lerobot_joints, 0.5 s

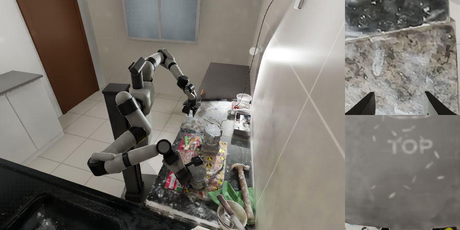R joints 58 71 89 -149 56 75 -47, 328 -329 36, 34 22 -92, 52 -85 -1, 16. L joints -75 76 -80 -144 -8 36 -71, 335 142 104, -1 0 -100, -92 40 1, 35. Torso joints 607. Base. Camera 311 -889 803, -8 82 -56, 99 10 0
{"right_j1.pos": 57.7, "right_j2.pos": 71.5, "right_j3.pos": 88.7, "right_j4.pos": -149.1, "right_j5.pos": 56.4, "right_j6.pos": 74.9, "right_j7.pos": -46.7, "right_grip.pos": 18, "left_j1.pos": -74.8, "left_j2.pos": 75.8, "left_j3.pos": -80.3, "left_j4.pos": -144.4, "left_j5.pos": -7.6, "left_j6.pos": 36.0, "left_j7.pos": -71.1, "left_grip.pos": 39, "t1.pos": 607.0, "forward.pos": 0.0, "left.pos": 0.0, "turn_left.pos": 0.0}

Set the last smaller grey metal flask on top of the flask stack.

{"right_j1.pos": 57.8, "right_j2.pos": 71.5, "right_j3.pos": 88.7, "right_j4.pos": -149.1, "right_j5.pos": 56.4, "right_j6.pos": 74.5, "right_j7.pos": -46.7, "right_grip.pos": 0, "left_j1.pos": -74.8, "left_j2.pos": 75.4, "left_j3.pos": -80.0, "left_j4.pos": -144.2, "left_j5.pos": -7.6, "left_j6.pos": 36.0, "left_j7.pos": -71.0, "left_grip.pos": 40, "t1.pos": 607.0, "forward.pos": 0.0, "left.pos": 0.0, "turn_left.pos": 0.0}
